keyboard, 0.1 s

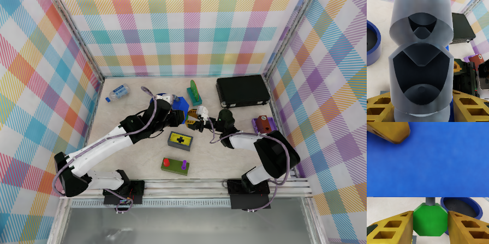R 8 746 455, -95 2 30, 30 -11 95, 33. L -39 681 432, 47 60 65, 87 -42 -25, 40. Camera 967, -1 87 50, 100 1 0

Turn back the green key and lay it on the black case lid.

R> x33 L> x39
